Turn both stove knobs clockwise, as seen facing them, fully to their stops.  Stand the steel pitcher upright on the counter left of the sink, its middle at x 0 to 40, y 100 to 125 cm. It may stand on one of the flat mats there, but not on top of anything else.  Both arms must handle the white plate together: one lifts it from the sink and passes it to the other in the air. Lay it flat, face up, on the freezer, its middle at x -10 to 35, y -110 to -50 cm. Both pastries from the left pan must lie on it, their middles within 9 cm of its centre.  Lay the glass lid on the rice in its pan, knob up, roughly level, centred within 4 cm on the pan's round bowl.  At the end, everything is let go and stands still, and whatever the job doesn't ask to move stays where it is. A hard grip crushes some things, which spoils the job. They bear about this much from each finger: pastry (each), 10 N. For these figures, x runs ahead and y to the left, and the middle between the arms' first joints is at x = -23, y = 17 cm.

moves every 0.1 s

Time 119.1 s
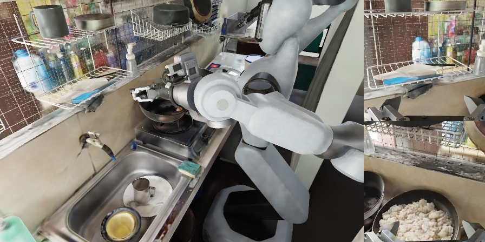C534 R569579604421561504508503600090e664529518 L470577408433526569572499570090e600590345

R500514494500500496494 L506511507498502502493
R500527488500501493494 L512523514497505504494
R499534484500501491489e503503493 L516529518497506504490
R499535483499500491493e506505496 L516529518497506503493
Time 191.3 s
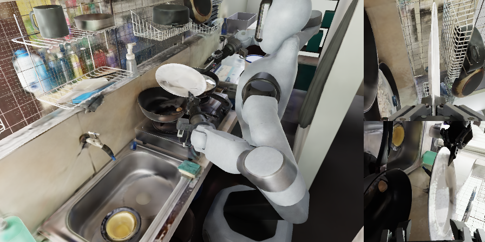C534 R526613533424528441498409459054e670569577 L510621489483491598522403495004e554600339

R489507491490495511489
R486510488487494511484
R485510487488494511489
R485508487492497506488
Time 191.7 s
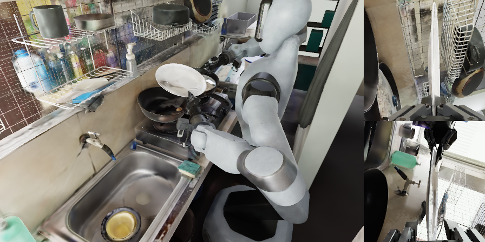C534 R520616528426507433516405473037e662584588 L510621489483491598522403495004e554600339

R487505488496499501493
R490501489
R494500493
R496500493499499501495
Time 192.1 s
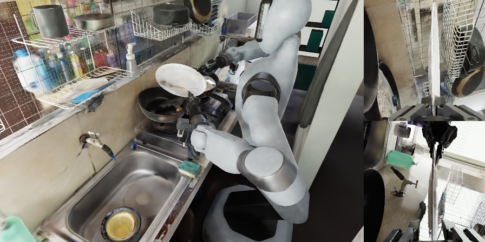C534 R517617525427504432517405475031e658591592 L510621489483491598522403495004e554600339

R495500492499499501496
R495500493
R496500495
R496499495
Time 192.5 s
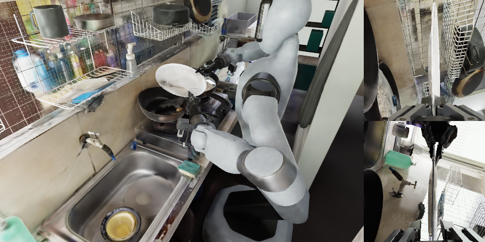C534 R515617523427504432518405476028e656595594 L510621489483491598522403495004e554600339

R496499495
R496499494
R497499495
R499498496500500500472
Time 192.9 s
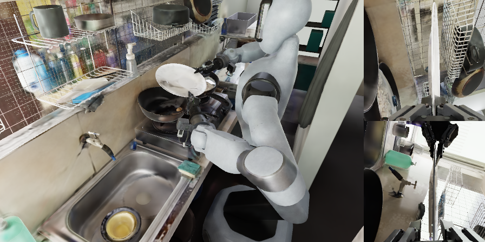C534 R513617522427504432518405476022e654597595 L510621489483491598522403495004e554600339

R500499497500500500472
R501499497500500500484
R501499498
R501499498
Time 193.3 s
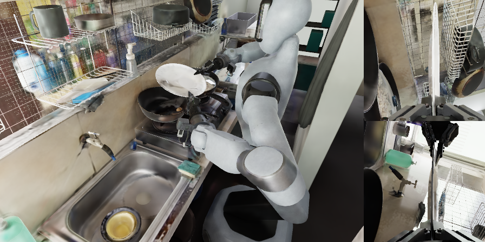C534 R513617521426504433518405475004e655597595 L510621489483491598522403495004e554600339

R501499498
R501499498
R501500498
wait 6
L500500500500500500523
L500500500500500500523
L500501500500500500518
R499499502 L499501499500500500505
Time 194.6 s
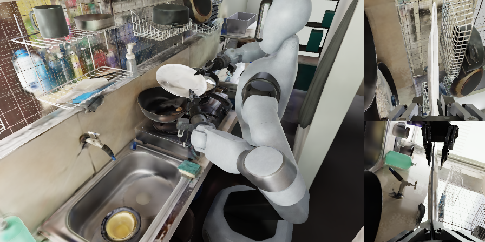C534 R513617520427504432517405475004e655597595 L510620489483490598522403494025e554600339

R499499502
R499499502 L499502499
hold
R506499514499503499497 L502502487
R513500526498507497497 L504504474
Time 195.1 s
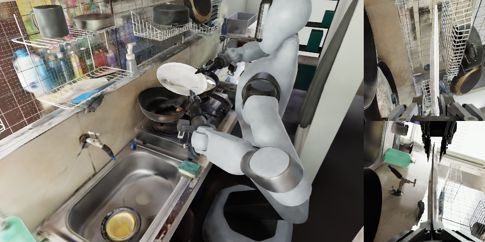C534 R515617525425504434516404476004e657592592 L511621486484490598522403494025e559600338

R515504531498509495497 L501505468
R517503529498509496497 L500506468
R516502529498509496497 L495506468498497501505
R516503529498509495497 L490505468497495502505
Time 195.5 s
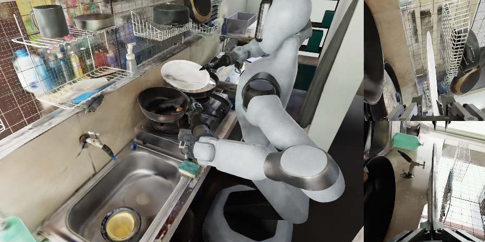C534 R521617538417507445507403477004e666574582 L511623473482491598523403496028e576597339

R517502529498508496497 L486503470496493502500e539496506
R517502530498508496497 L483503471495492502500e535497507
R516502532498509496497 L481502473495492503500
R515501533499510497497 L479502474495491503500
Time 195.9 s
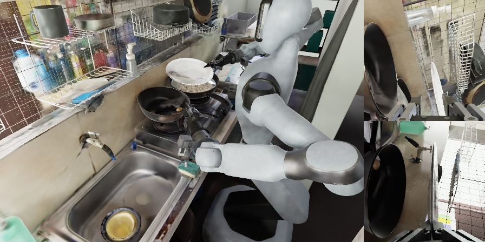C534 R528618550411510455499402480004e671562572 L504624462471497596526404505030e589595341

R516501532498510497497 L479502474494491502500
R516501532498509496497 L480502474494491502500
R516502533498509496497 L479501474495491503500
R516501533498510497497 L479501474495491503500
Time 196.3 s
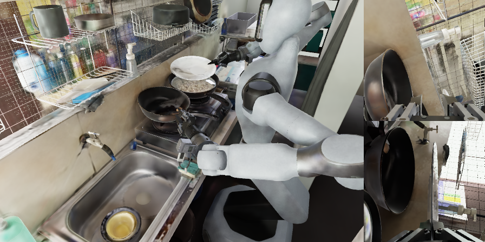C534 R534618562407513467492402483004e673555563 L496625452459503591528405516030e597593344

R516502533498510497497 L487501484497495502500
R516502532498510497497 L496500494
R517503533498511497497e498483483
R517503533498511497497e497484484
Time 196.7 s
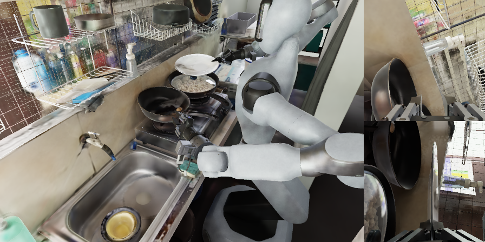C534 R541619575403517480486402488004e673549556 L493625449456504590528406518030e598593344

R517505533499511497497
R517505532499511498497 Le502504501
R517505532498512498497 Le503505501
R517506532498513497497
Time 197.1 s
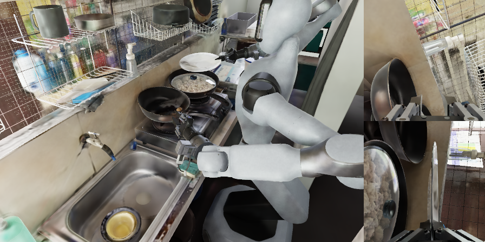C534 R547621589402519496481402493004e673545551 L493625449457504590529406518030e599594345

R518508532498513497497
R518508531498512498497
R518508532498512498497
R518508532498513498497
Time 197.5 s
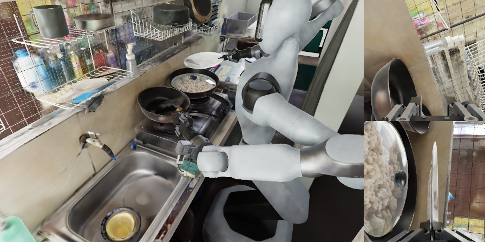C534 R553624601403522512478402500004e672542548 L493625449456504590529406518030e599594345

R518509532499513498497
R518509531499513498497
R518509531498514498497
R518510530498513498497
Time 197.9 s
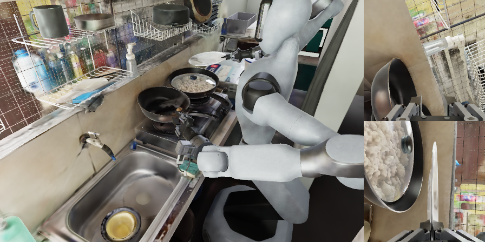C534 R560627615408524530477403507004e671541548 L493625449456504590529406518030e599594345

R518511528498513498497
R518511529499513498497
R517513528499513499497
R517514528498513499497
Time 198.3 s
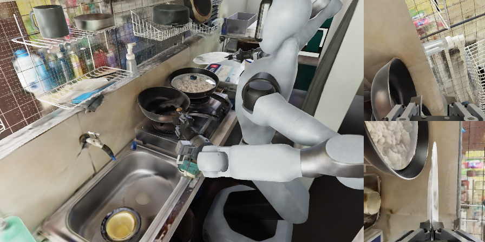C534 R567632627416526547477404513004e670541549 L493625449456504590529406518030e599594345

R518515527498513499497
R518515527499513499497e504509509
R517517526499513499497e505512511
R516516526500513500497
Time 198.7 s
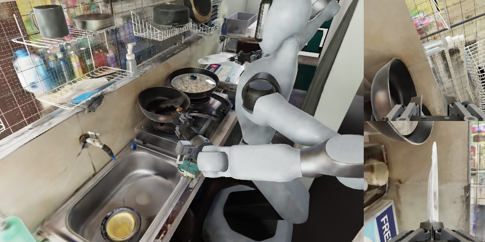C534 R574638639427528562479404519004e671545554 L493625449456504590529406518030e599594345

R516518524500512500497
R516519523500512500497
R516520523500513500497
R515521522500512501497
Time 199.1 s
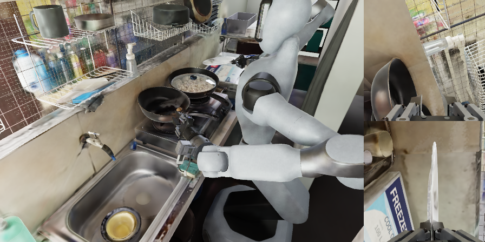C534 R581647649440528575483404523004e671551561 L493625449456504590529406518030e599594345

R514523520501511501497
R515524520502512501497
R514525519501511501497
R514525518501511501497
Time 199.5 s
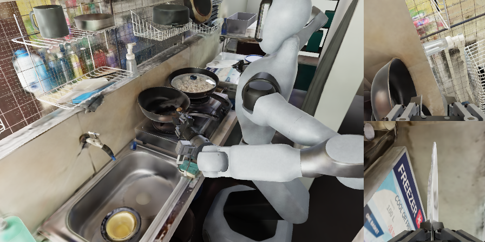C534 R587657657453526585488404524004e671561571 L493625449456504590529406518030e599594345

R515524519502512500497
R514525519501511500497
R508514512501506501497
R508511510501505501497
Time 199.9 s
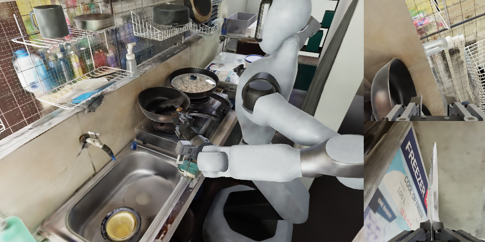C534 R592666663465525590492403524004e669571578 L493625449456504590529406518030e599594345

R509514512501506500497
R508516511501506500497
R505507507501504500497
R502507504
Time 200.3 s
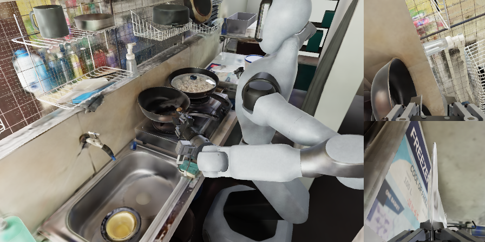C534 R594671666471525593494403524004e667576582 L493625449456504590529406518030e599594345

R501508503
R501509502e492505509
R502507503501501500497e492504508
R501506503
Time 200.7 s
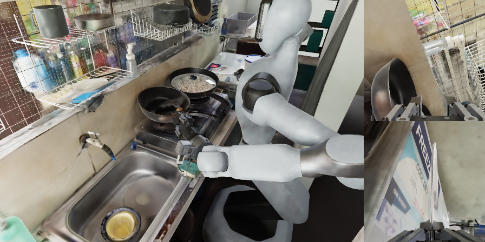C534 R595675667472525593494403524004e665578585 L493625449456504590529406518030e599594345

R501504502
R502504502
R502505502
R501505502
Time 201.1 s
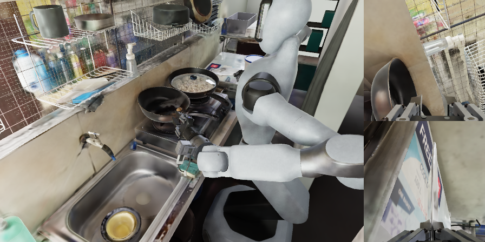C534 R595677667472524593494403524004e664580586 L493625449456504590529406518030e599594345

R502502501
hold
hold
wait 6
R500502501
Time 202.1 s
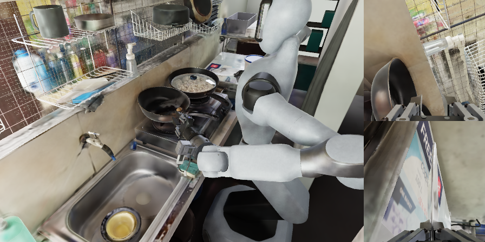C534 R595677667472524593494403523004e664580586 L493625449456504590529406518030e599594345

R500504501
R499506500
R499506499
R499506499
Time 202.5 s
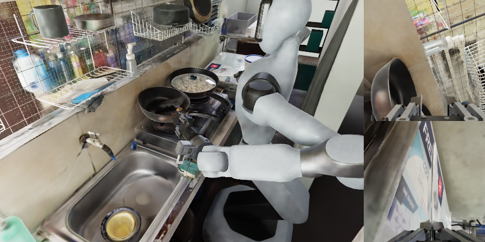C534 R595679668472524593494403523004e663581587 L493625449456504590529406518030e599594345

R500506499
R500506500
R500507500
R499506500
